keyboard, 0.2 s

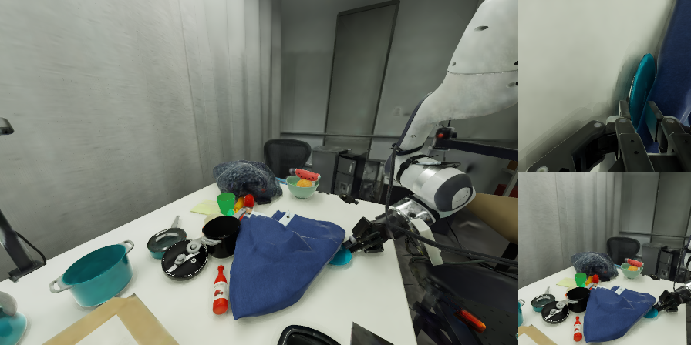R 271 386 404, -84 54 -6, -53 -84 -3, 21. Camera 410, 0 33 94, 100 1 0

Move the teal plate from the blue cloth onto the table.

> f1
